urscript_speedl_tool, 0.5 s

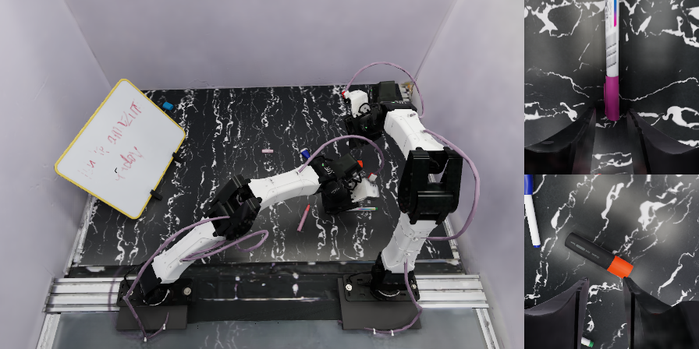R 296 853 625, -26 86 43, 86 0 51, 34. L 232 950 442, 50 87 1, 2 0 -100, 30. Camera 970, 0 86 51, 100 0 0

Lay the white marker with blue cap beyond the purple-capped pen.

speedl(in_tool([0.000, 0.000, 0.000, 0.00, 0.00, 0.00]), a=5) # right
rq_move(172) # right
speedl(in_tool([0.014, -0.045, -0.120, -0.01, 0.04, 0.00]), a=5) # left
rq_move(180) # left
